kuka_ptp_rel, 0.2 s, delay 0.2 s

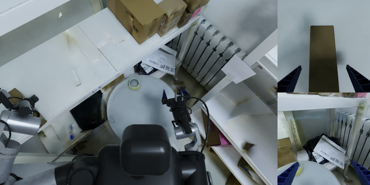R joints 10 -20 6 -136 -10 39 -82, 441 -209 387, 96 17 -24, 17 -98 1, 103. L joints 61 84 98 -127 77 93 30, 282 551 614, 47 54 -70, 70 -71 -7, 90. Camera 48 -12 1430, 34 1 -94, 0 -100 -1

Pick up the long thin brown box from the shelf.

L: PTP_REL {A1 2.02, A2 0.04, A3 0.36, A4 0.35, A5 0.13, A6 -1.43, A7 0.19}
L: GRIP(89.8)
